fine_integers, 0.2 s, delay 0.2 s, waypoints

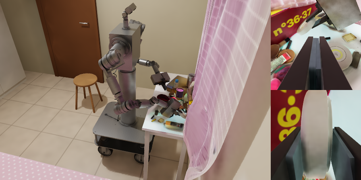R 508 -211 60, 70 37 -61, -55 -28 -79, 22. L 362 -37 162, 53 -74 -41, -82 -58 0, 0. Base. Camera 462 -1510 1138, -20 80 -56, 97 24 0
50792,-21073,6047,-19610,11978,-5775,2239,36241,-3705,16171,20334,-10542,13129,0,0,0,0

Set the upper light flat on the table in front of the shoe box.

50800,-21070,5814,-19572,12015,-5790,1558,36249,-3693,16172,20199,-10466,13268,0,-4,1,0
